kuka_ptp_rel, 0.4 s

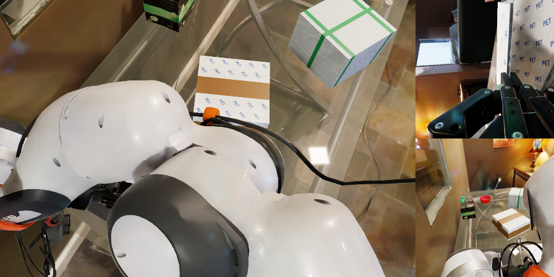R joints 25 60 39 -83 -47 52 87, 348 262 120, -17 -95 -27, 2 27 -96, 5. Camera 151 201 801, 45 -6 -89, -3 -100 6

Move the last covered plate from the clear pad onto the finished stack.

PTP_REL {A1 -3.09, A2 2.10, A3 -1.03, A4 2.83, A5 6.10, A6 -0.43, A7 5.17}
GRIP(0.0)
